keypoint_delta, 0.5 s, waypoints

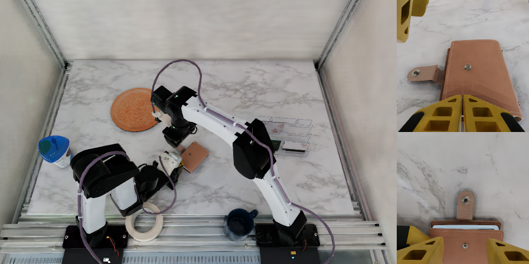R -57 863 477, -7 100 6, 64 0 76, 35. L -54 914 412, 60 33 73, 77 0 -63, 0. Camera 944, 1 86 51, 100 -1 0

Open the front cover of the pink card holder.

R493514508506499483512501490 L499505499498509497498509497
